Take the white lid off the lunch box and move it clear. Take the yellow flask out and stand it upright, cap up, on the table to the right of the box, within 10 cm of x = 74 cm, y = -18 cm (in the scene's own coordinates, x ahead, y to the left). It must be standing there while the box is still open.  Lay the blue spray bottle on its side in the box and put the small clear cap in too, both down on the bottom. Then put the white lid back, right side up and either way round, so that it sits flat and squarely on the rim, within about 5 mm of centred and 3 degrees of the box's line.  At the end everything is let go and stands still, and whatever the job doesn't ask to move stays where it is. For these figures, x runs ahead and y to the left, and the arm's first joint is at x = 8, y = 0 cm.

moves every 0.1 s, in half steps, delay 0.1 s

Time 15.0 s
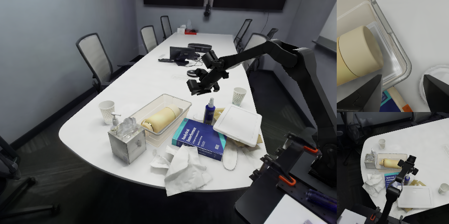C535 R532607445456582538583521551034

R295544432527462498500
R326540422525468498500
R362536425519474500500
R398526438515480501500
R442516462509488501500
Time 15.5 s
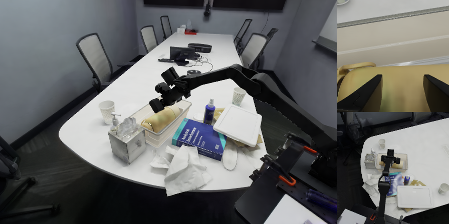C535 R488618428446575539564506576034

R478506484
hold
hold
hold
hold
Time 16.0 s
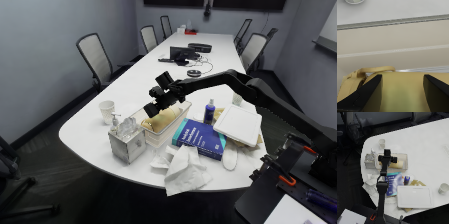C535 R483620425444573539561505579034

hold
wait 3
R501512502500502500481
R498524501500500500481
R500532500500500500492
R500532500500500500510
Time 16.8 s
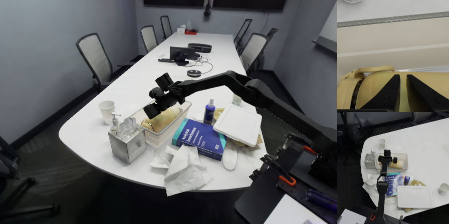C535 R483623425445573540562504579012

R500532500
R498518501
R506514494497500497500
R515518487494500494500
R524518482490500489500
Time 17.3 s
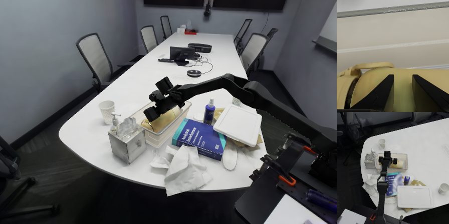C535 R483626425444573540562504579015

R527516479489500485500
R529512478488500483500
R522512484492500488500
R522514484492500488500
R527516481489502487500
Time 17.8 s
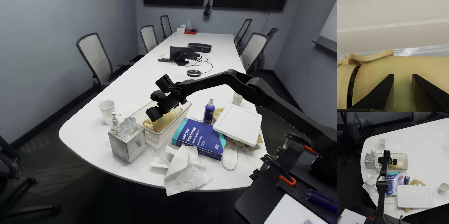C535 R488625422451580535562504578015

R529514478487502485500
R522516484490500489500
R522518484491498486500
R527520481493496483500
R531518479492496482500
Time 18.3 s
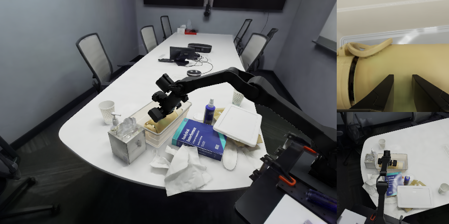C535 R492625418459586529563504578015

R522518484494496487500
R521516487494494487500
R526520483493492483500
R532520483492492482500
R524516488494496487500
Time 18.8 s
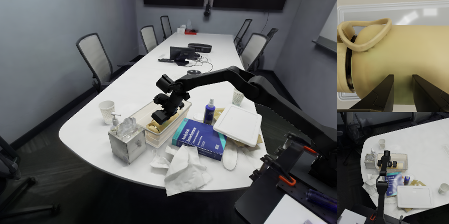C535 R498627414468592523559500581015

R520514489494496489500
R523516486493494485500
R520502489496490489500
R512490492500488494500
R499486496508478498500
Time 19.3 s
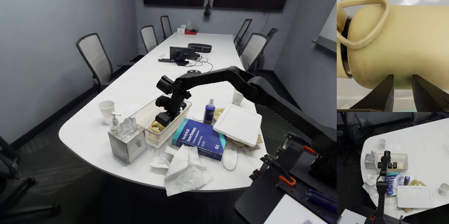C535 R503628411476595518553498584015

R490480501514470498500
R487482498516464497500
R484484497516464497500
R483490493516464499500
R484494490515464499500
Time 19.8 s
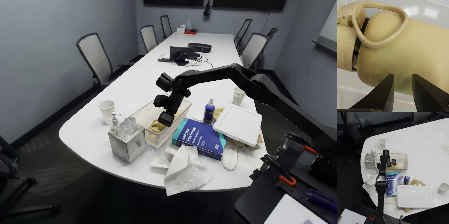C535 R501624411473594521529487595015

R491496490508478499500
R491496492508480498500
R489496493510478499500
R489496491510476499500
R489496491508478499500
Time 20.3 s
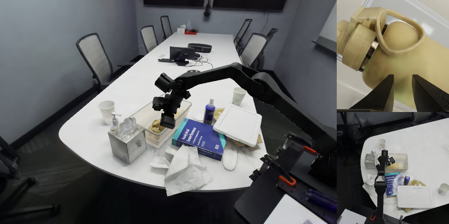C535 R498623409469592523507478597015

R491496492508480499500
R492498494508480499500
R492498494508484498500
R492498494506484498500
R492496494506484500500
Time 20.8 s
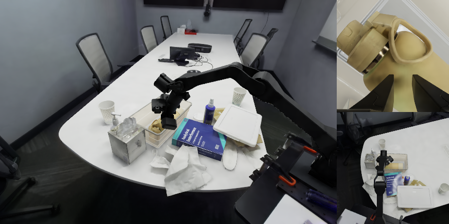C535 R496622408466591523490472596015

R492498494506484500500
R492498494506484500500
R494496496506486500500
R494500494506486498500
R492498494506486498500
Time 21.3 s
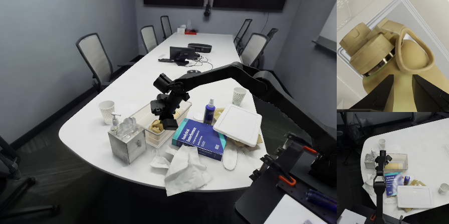C535 R494622407463590523478467592015

R492498494506484498500
R494498494506484500500
R494500496506486500500
R497500497504492499500
hold
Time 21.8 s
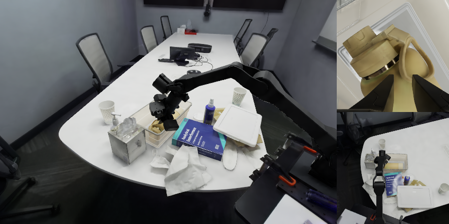C535 R493621405461589523467463587015

hold
hold
hold
R496506501
R492510502
R492512502
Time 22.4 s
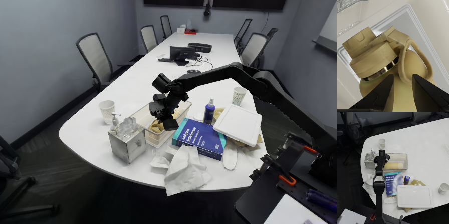C535 R492622405461589523466463586015

R494508502
R494508502
R496508501498500501500
R496508501
R494508502
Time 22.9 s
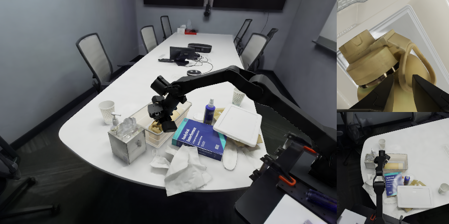C535 R490624406461589523466463586015

R494506502
R498508501
R497508503
R497508503
R496506501
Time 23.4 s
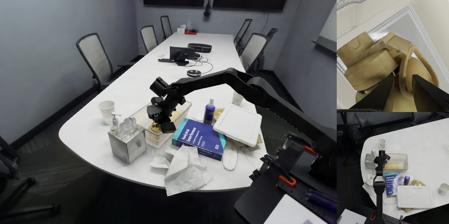C535 R489626406461589522466463587015

R499506503
R497508503
R494508502
R496506501
R500506500500500500485
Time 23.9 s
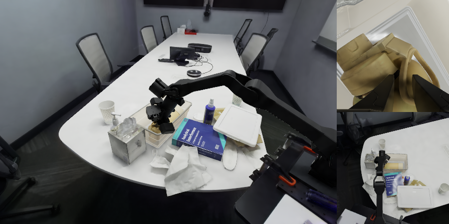C535 R488627407460589523466463586015

R502504499500500500485
R504506499498500501495
R502506499497500499495
R504506499499500498495
R502504499
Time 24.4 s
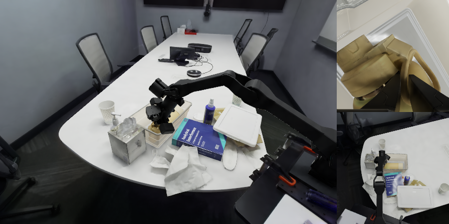C535 R488627407460589522466463586005

R502504499
hold
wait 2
R500490506501498502495
R500482513502498506495
R499474517502498508495
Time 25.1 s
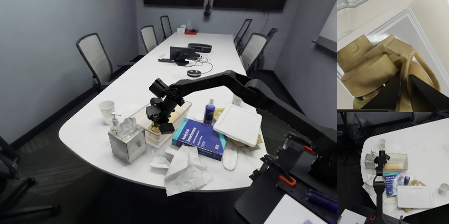C535 R488627407459589522466463586005

R498476513502500506495
R497472516504500505495
R495466518504498507495
R496462520505498509495
R497466518505500509495
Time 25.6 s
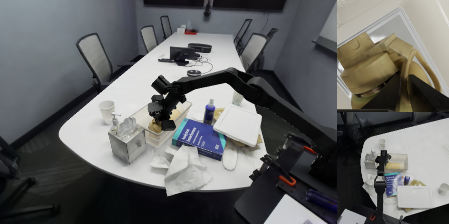C535 R489624410456587522466461586005

R496468514502500508495
R499466517505500509495
R498458520506498511495
R498470513504498507495
R496468514504500507495
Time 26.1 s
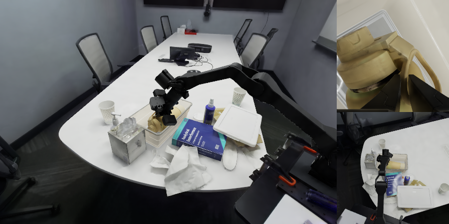C535 R489619414452584524468457585005

R497464516505500509495
R497460516506500511495
R495464512505500509495
R495468512505500509495
R496462514507500510495
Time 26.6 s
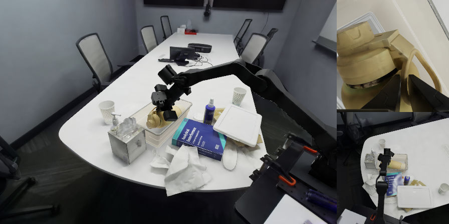C535 R490614417448581526471454584005

R496458514508500512495
R495466512505500509495
R497466511505500509495
R498462513507500510495
R499458517508500512495
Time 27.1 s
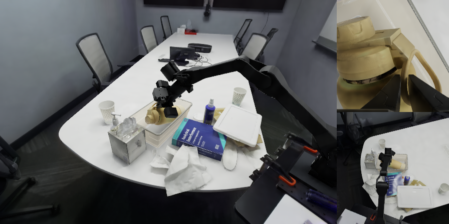C535 R490609419444577529474450582005

R498464513507500508495
R500468513507502508495
R505464515507502510495
R506458519508502512495
R502466514507502508495
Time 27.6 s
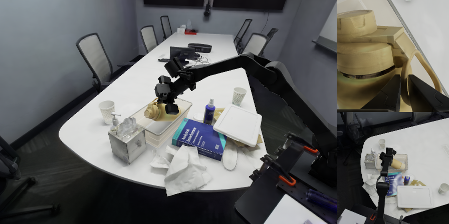C535 R491604423440572534478445580005

R504468513507502508495
R507466515507502510495
R508462518508504512495
R505468515507502510495
R507470515507502508495
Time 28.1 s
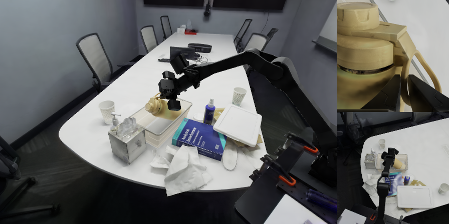C535 R494600427437567538484440578005

R512470517509504510495
R517468520510506511495
R511474513507504508495
R511474513506504506495
R516474516507504508495
